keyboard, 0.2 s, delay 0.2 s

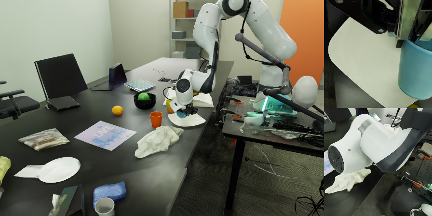R 152 545 1208, 16 74 66, -94 -10 34, 6. Camera 614, 0 38 92, 100 1 0

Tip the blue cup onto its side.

> d4 f7 s1 q1 l1 x6
